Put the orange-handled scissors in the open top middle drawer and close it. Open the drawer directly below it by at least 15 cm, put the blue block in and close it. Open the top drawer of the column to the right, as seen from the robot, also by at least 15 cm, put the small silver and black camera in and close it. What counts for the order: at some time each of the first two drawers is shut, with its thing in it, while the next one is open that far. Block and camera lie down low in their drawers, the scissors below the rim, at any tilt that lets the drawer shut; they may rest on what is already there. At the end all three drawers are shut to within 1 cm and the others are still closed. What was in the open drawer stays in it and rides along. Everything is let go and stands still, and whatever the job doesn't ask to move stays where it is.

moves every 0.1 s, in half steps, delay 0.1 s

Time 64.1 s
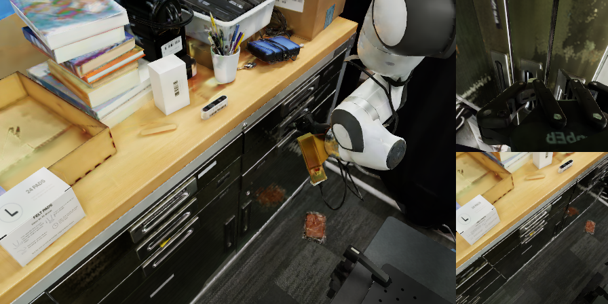C546 R551679446453548574463413533025e571541351

R561484613506514492500
R532504589502508494500
R513520571
R503530544
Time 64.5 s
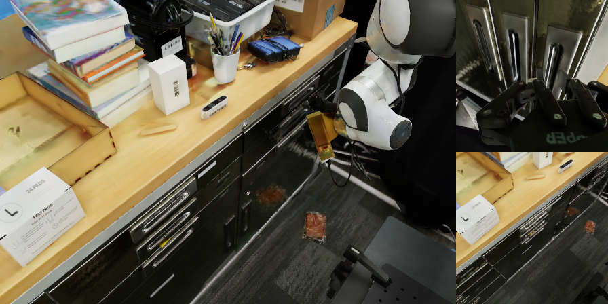C546 R560673460461546580462413532025e573542353

R500532527e505534521
R502528518e505526516
R502522514
R502516511
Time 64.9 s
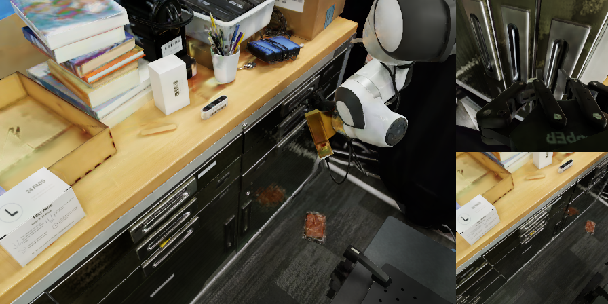C546 R561675463462546580462413532025e573545354

R500514510
R497514508
R498510506
R498508503
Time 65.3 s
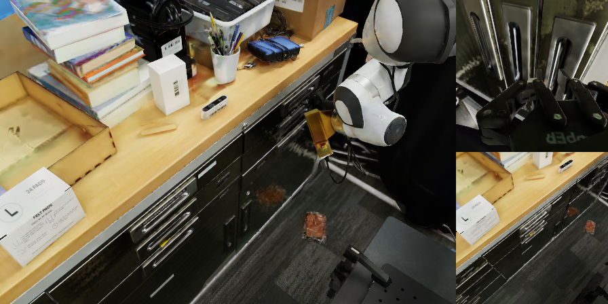C546 R561676464462547580462414533025e573546355

hold
hold
hold
R500496497
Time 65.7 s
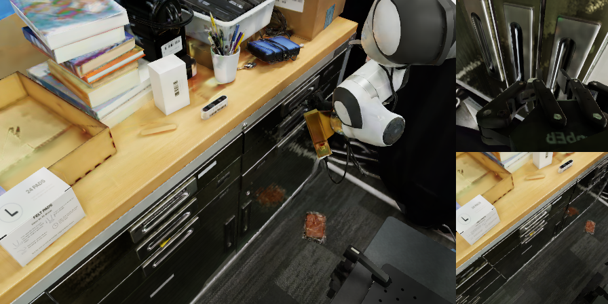C546 R561677465462547580462414534025e574547356

R500496497
R500496497
R500496497
R500496497
R500496497
R500496497
R493504507
R485510514
R478514521
